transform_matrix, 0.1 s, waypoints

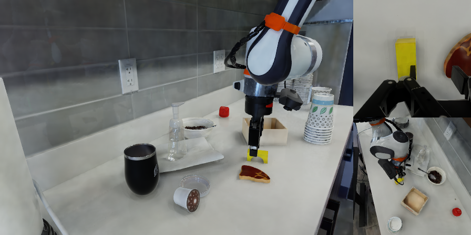R 430 -31 55, 1 0 -100, -47 88 -1, 54. Camera 67 528 368, 76 -57 -31, -61 -79 -4
matrix: -0.881 -0.474 0.013 0.430 -0.474 0.881 0.001 -0.031 -0.012 -0.005 -1.000 0.055; gripper: 0.054

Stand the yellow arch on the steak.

matrix: -0.854 -0.520 0.001 0.440 -0.520 0.854 0.002 -0.061 -0.002 0.001 -1.000 0.051; gripper: 0.051
